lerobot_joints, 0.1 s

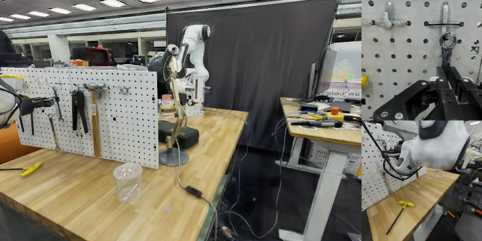R joints 27 19 17 -134 -150 112 -19, 566 388 283, 97 26 0, 26 -97 0, 12. Camera 170 -492 444, 82 49 -30, 52 -86 1
{"j1.pos": 27.0, "j2.pos": 19.4, "j3.pos": 16.5, "j4.pos": -133.7, "j5.pos": -149.9, "j6.pos": 112.2, "j7.pos": -19.4, "grip.pos": 14}

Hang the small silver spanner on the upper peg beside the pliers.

{"j1.pos": 27.1, "j2.pos": 19.4, "j3.pos": 16.5, "j4.pos": -133.8, "j5.pos": -149.9, "j6.pos": 112.2, "j7.pos": -19.4, "grip.pos": 4}
